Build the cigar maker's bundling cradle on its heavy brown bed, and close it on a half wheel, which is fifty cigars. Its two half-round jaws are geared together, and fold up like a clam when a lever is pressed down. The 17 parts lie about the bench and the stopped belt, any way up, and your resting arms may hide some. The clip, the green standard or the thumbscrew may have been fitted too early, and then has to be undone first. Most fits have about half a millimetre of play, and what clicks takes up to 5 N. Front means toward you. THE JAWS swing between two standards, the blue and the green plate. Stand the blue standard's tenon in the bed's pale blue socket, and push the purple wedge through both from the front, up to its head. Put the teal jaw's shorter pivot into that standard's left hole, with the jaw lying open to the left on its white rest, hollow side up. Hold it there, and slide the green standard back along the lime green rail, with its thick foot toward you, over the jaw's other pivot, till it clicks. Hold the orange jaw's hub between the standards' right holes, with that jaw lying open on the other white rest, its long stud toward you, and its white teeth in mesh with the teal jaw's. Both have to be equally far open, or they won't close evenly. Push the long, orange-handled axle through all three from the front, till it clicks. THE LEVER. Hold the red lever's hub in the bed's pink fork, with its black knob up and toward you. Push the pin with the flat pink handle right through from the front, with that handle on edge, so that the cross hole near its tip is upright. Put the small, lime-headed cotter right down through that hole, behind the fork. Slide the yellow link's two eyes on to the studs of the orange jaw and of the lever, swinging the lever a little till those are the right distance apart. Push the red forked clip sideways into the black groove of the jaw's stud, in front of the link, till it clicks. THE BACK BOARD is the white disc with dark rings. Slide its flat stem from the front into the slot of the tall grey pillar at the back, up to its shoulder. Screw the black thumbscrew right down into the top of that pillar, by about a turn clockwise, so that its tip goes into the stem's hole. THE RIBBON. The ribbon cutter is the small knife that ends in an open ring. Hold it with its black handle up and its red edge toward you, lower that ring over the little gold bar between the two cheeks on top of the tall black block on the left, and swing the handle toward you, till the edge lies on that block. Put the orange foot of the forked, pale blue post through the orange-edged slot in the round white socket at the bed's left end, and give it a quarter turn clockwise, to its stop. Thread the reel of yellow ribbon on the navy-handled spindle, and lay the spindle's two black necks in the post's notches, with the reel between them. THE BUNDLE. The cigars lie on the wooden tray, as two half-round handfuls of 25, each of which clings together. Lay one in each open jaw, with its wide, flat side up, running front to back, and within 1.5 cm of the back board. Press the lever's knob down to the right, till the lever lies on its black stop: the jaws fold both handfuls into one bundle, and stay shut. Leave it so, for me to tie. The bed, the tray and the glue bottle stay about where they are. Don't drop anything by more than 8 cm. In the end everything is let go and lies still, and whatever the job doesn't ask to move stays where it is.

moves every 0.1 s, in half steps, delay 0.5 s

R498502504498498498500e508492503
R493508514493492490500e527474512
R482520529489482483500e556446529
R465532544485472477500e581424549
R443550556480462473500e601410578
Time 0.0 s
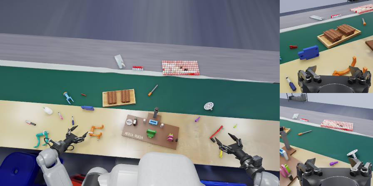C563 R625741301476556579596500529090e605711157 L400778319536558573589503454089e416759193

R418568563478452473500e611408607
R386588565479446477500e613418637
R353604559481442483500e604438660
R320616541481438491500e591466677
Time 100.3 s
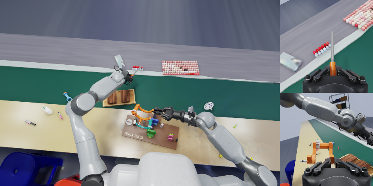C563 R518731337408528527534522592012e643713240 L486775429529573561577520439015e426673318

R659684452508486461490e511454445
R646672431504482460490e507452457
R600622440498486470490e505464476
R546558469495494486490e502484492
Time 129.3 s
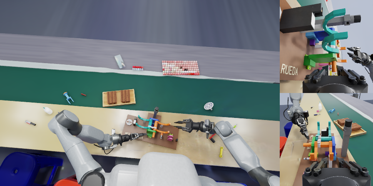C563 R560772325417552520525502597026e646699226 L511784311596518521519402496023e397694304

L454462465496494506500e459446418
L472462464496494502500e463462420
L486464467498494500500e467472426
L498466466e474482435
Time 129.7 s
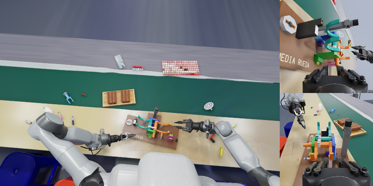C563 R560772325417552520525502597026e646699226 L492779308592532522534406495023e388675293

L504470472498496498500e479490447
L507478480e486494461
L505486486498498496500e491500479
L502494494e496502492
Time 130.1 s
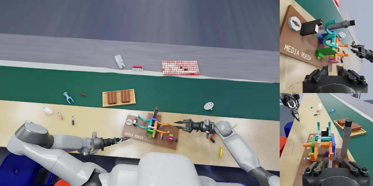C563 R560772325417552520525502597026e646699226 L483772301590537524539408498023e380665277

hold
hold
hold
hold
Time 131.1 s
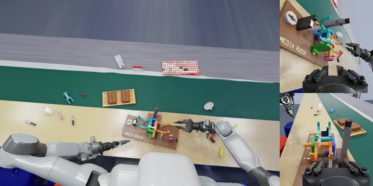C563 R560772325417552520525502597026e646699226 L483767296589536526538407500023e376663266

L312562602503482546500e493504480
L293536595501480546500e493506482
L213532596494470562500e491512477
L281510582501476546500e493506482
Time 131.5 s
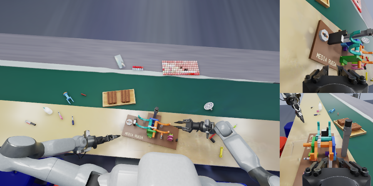C563 R560772325417552520525502597026e646699226 L459788311573561530563423504023e374664263

L291486561498476540500e493508484
L246476540491468549500e491512481
L216450540495464552500e493510480
L289448517496472538500e495508484
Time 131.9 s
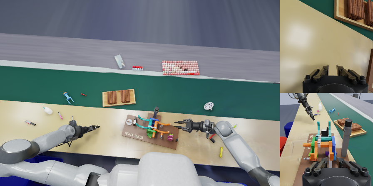C563 R560772325417552520525502597026e646699226 L421802328544582535585449514023e373665260

L374466502497482522500e495506490
L450484503500492508500e498502496
L488496503
hold
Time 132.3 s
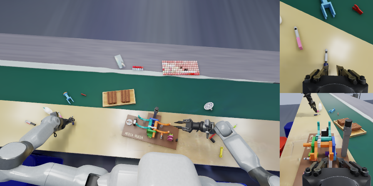C563 R560772325417552520525502597026e646699226 L363801342499593535592488536023e371667255

hold
hold
L498510504500500500520
L496520506500500500520
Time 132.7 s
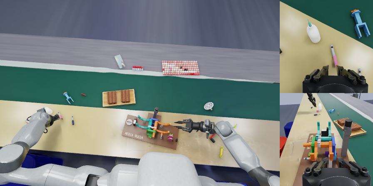C563 R560772325417552520525502597026e646699226 L340796343482593533589501546023e370668253

L494526506500500500514
L495524508e501510524
L496514506e508494528
L496512504
L496516506
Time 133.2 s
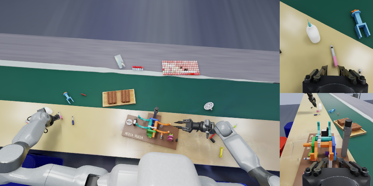C563 R560772325417552520525502597026e646699226 L340797344482593533589500546033e370669254

L496516506
L496514506e507500524
L496512506e510494529
L494512504
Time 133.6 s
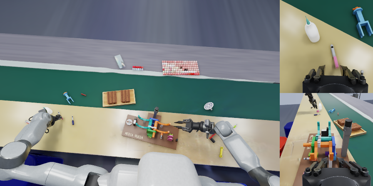C563 R560772325417552520525502597026e646699226 L340801345482593533589500546042e370672257

L496512504
L496510506
L498510506e507498520
L496510504e507496524
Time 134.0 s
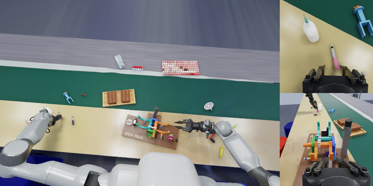C563 R560772325417552520525502597026e646699226 L339804346482593533589500546042e370674259

L498504502
L494502498
L494500496
L492500495
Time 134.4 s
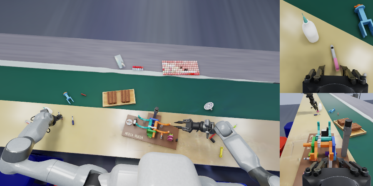C563 R560772325417552520525502597026e646699226 L339807347482593533589500546042e371675262

L492500495
L492498495e507490510
L492498495e507490512
L490498495
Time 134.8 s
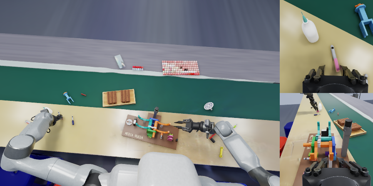C563 R560772325417552520525502597026e646699226 L338808347482593533589500546042e372674264

L492500493
L492500495
L496500496
hold
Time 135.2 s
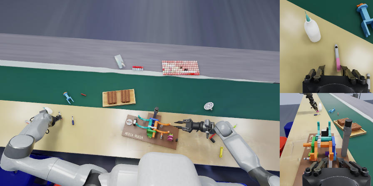C563 R560772325417552520525502597026e646699226 L337808346482593533589500546042e372674265

hold
hold
hold
L496500500
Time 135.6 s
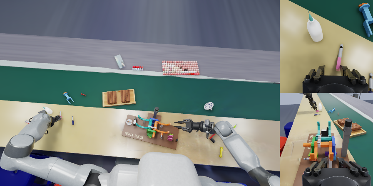C563 R560772325417552520525502597026e646699226 L335808345482593533589500546042e372673265

L492500498
L492500498
L492500498
L492502497
L492500497e505496512
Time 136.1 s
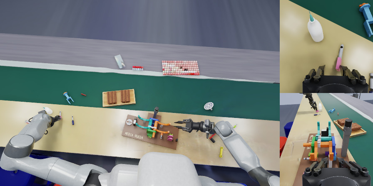C563 R560772325417552520525502597026e646699226 L335807345482593533589501546042e372673265

L496500498e505494512
L496500500
hold
hold
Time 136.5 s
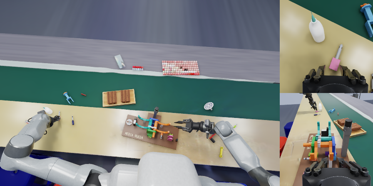C563 R560772325417552520525502597026e646699226 L334807345482593533589501546042e372673265

hold
hold
hold
hold
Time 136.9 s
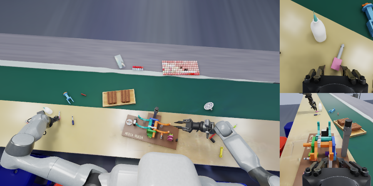C563 R560772325417552520525502597026e646699226 L333808344482593533589501546042e373673266

hold
L502502502500514500500
L504504504498528500500
L500504502498532502500
L500504504500532502500
L500506502500532500500
L500506502498530500500
L496504502498518502500
L496504504
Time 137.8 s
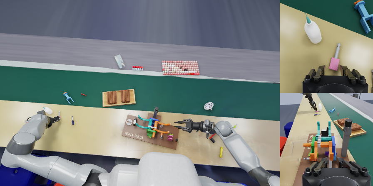C563 R560772325417552520525502597026e646699226 L334808345487593535594500534042e373673268

L498508502
L500508504
L498508504
L498506502
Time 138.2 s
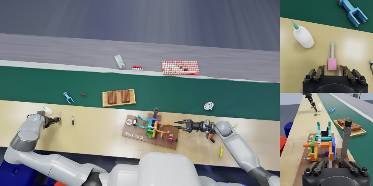C563 R560772325417552520525502597026e646699226 L335809346495593536599500513042e374675271

hold
hold
hold
L500500500500500500460
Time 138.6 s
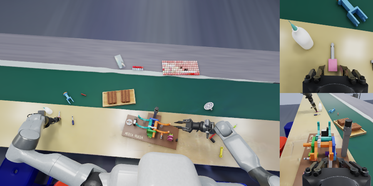C563 R560772325417552520525502597026e646699226 L335811346495593536599501512042e374676272

L500500500500500500460
L500500500500500500469
L500500500500500500477
L500500500500500500477
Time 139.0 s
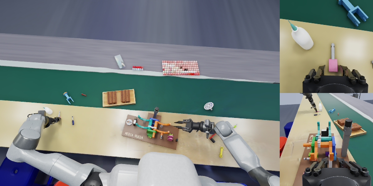C563 R560772325417552520525502597026e646699226 L335811346495593536599501512042e374676272

L500500500500500500477
hold
hold
hold
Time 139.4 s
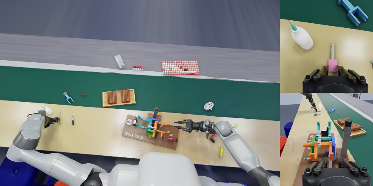C563 R560772325417552520525502597026e646699226 L335811346495593536599501512023e374676272

hold
R500504496500498498500e500500500
R503514490502496492500e500498500
R511530479501492486500e500494500
R518542471501488478500e500490498
R528554462502484472500e500486498
R538556460504482468500e500482496
R551564455504480462500e500480494
R563566454505478458500e500478494
R573564453505476456500e500476492
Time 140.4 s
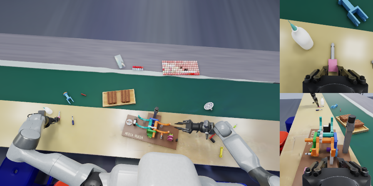C563 R561775324419556518522500598026e646699226 L335811346495593536599501512023e374676272

R585560457505476452500e500476492
R598554460507474451500e499476490
R604544468509474451500e499476486
R611534475509474449500e499478484
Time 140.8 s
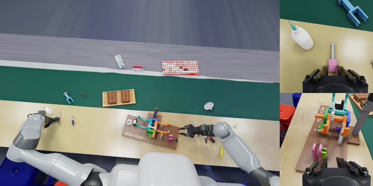C563 R570790315435576510507493600026e646696226 L335811346495593536599501512023e374676272

R609518487511474451500e497478484
R608506493511474453500e497478482
R608498499511476453500e497478482
R601488506513478455500e497480482
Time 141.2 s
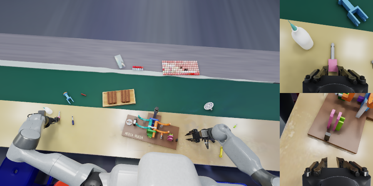C563 R589803306463593505485489598026e646691224 L335811346495593536599501512023e374676272

R589480509512478459500e497482480
R579474511512480463500e497484480
R569470514512482467500e497486482
R557470513510484471500e497488482
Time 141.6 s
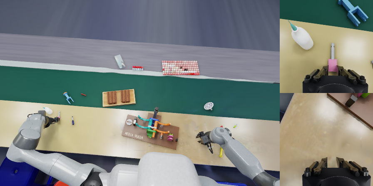C563 R612807304497600509464491593026e646688221 L335811346495593536599501512023e374676272

R545470515509486475500e497492486
R535474512507488480500e497494490
R525480509505492486500e498494492
R514488503503496492500e498494494
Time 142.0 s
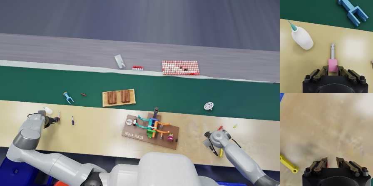C563 R630804307523595519448496585026e645685218 L335811346495593536599501512023e374676272

R506494500e500496496
hold
hold
hold
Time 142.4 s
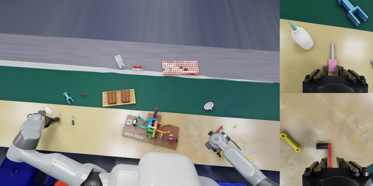C563 R639799310536589527440500580026e645683216 L335811346495593536599501512023e374676272

hold
hold
hold
R508520505502500500494
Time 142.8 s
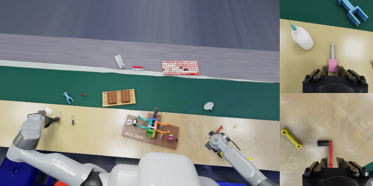C563 R640798310538588528439501579026e644683216 L335811346495593536599501512023e374676272

R517540511504498500494
R512536503500500500495
R508534502500500500500
R508532507
R510536503502500500500
R506524502
R504520500
R506518504
